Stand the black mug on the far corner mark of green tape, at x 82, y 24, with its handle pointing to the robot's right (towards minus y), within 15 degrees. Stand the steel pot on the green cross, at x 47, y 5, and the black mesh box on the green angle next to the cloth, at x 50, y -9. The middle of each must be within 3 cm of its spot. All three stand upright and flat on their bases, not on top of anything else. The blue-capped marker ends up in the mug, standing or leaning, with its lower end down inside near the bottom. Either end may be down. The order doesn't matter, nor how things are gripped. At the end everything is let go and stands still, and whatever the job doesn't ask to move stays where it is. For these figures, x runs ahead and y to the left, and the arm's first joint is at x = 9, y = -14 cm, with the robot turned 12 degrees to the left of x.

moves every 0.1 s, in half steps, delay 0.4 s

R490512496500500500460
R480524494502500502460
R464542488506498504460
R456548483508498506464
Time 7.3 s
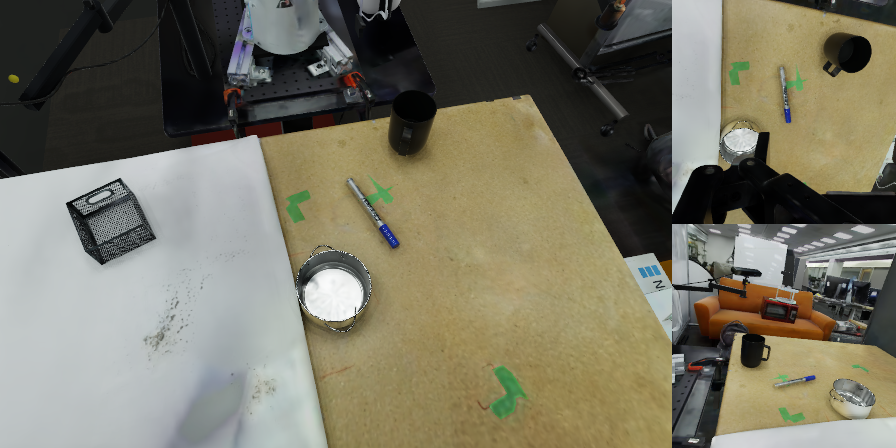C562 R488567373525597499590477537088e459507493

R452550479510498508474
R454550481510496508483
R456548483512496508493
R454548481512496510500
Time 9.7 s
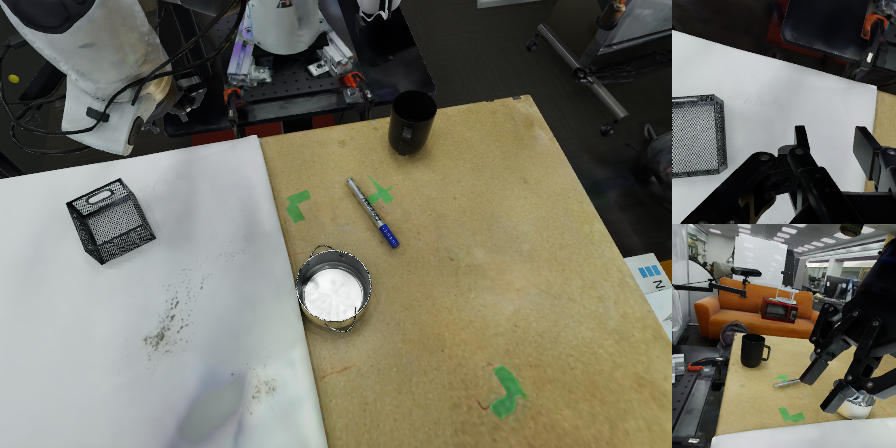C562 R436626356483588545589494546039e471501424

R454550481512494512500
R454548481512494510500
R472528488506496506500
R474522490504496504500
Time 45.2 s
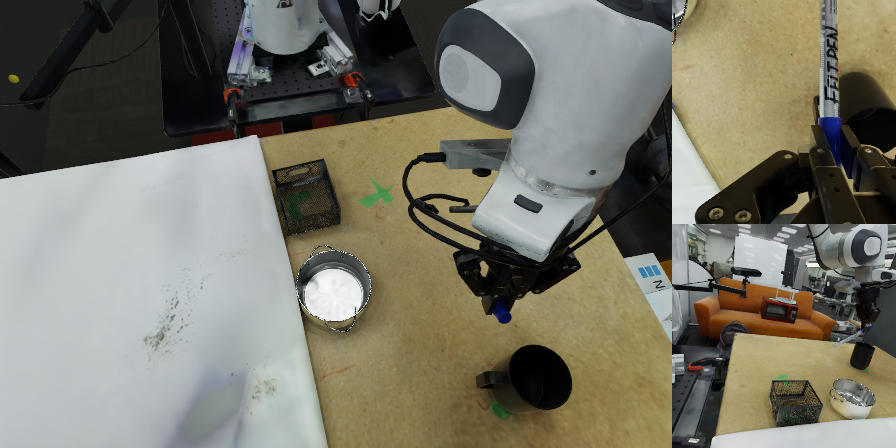C562 R550627286501595468600499501015e501519403

R525462442474516504490
R527462442476516504490
R523470446480514506490
R519480454482512506490
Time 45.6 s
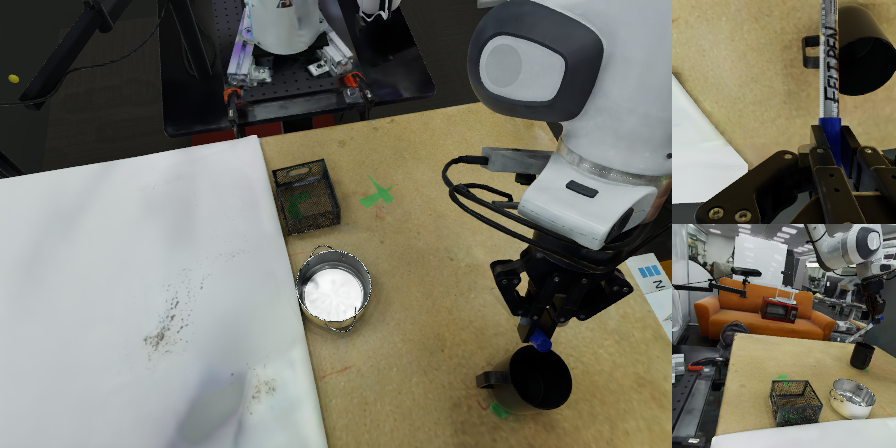C562 R555619275495588452599500490015e507522403

R516488464486510504490
R510490474490506502490
R506498480494504502490
R506508484496504502490
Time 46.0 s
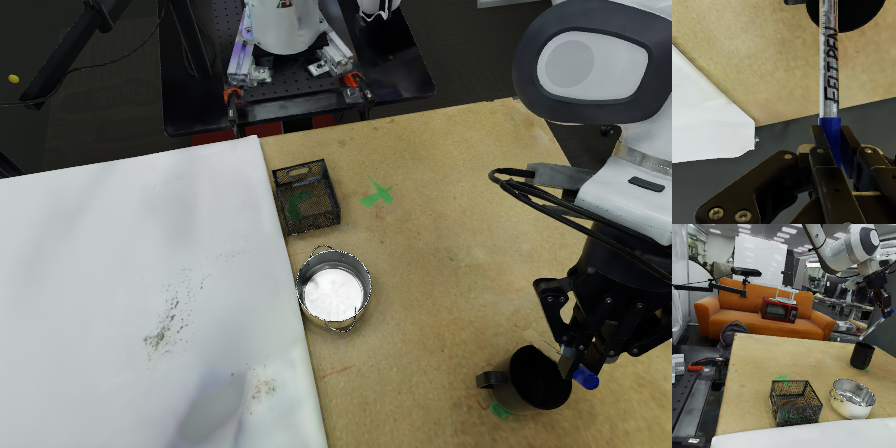C562 R560613264488580441598500480015e514528402

R506514486496504502490
R506508486
R504504488496502502490
R506506488
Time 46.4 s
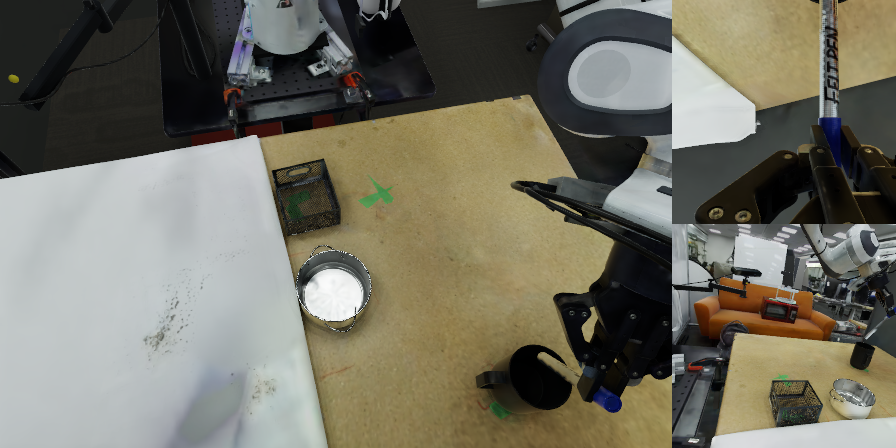C562 R562613260485577438597500476015e517532400

R506510488494502502490
R504506492
R502498496
hold
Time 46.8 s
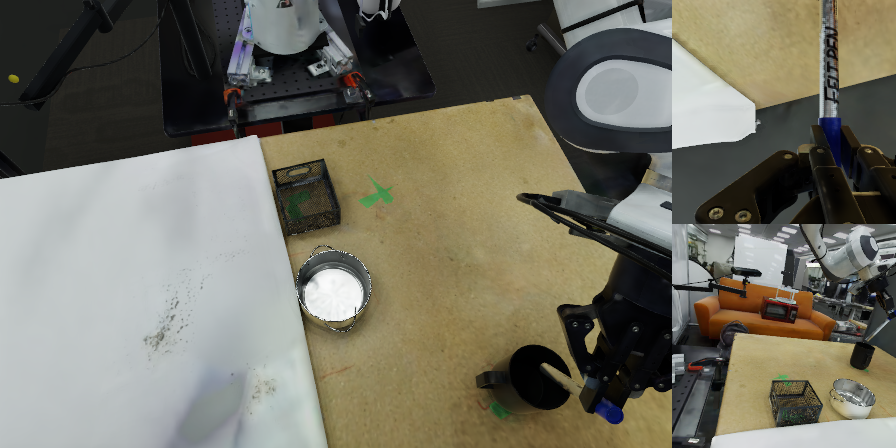C562 R563615258483576437597500475015e518536399

hold
hold
hold
R500510502
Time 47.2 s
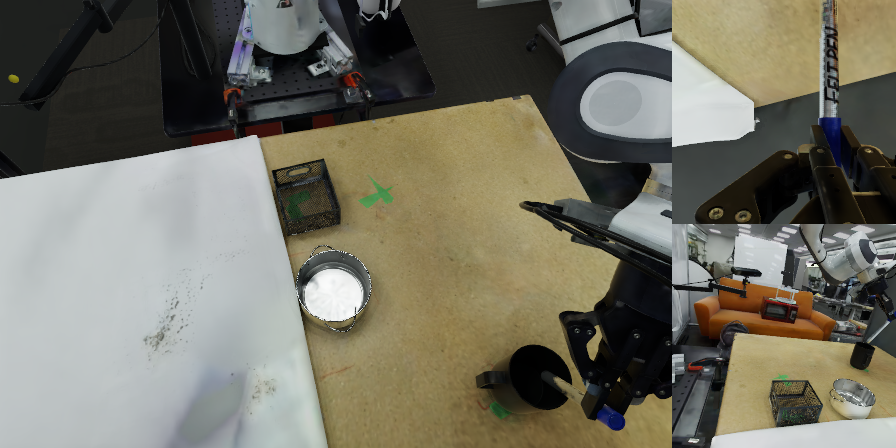C562 R563615257483574435597500475015e519538398

R500522504
R502544506
R504556508
R504556508
R504544506
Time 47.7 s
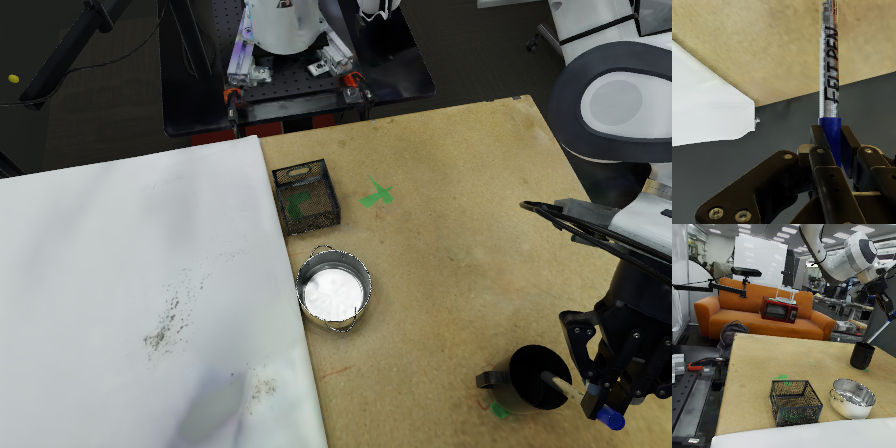C562 R563617258482574436597500474015e520538398

R502532504
R500518502
R500516502
R500516502
